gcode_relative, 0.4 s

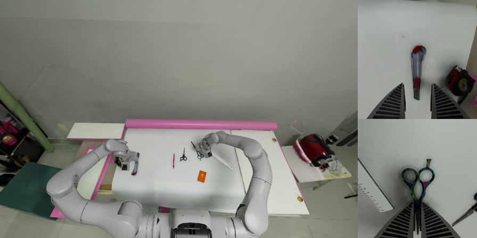R 627 -108 18, 34 17 -93, -46 89 0, 11. L 459 379 106, 27 1 -96, -3 100 1, 52. Camera -101 58 1227, 66 0 -75, 3 -100 2

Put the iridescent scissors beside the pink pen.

T1 G91 G1 X-0.1 Y0.1 Z33.4 A0.1 B-0.2 C0.0 S0.0
T2 G91 G1 X0.0 Y0.0 Z0.0 A0.0 B0.0 C0.0 S53.6
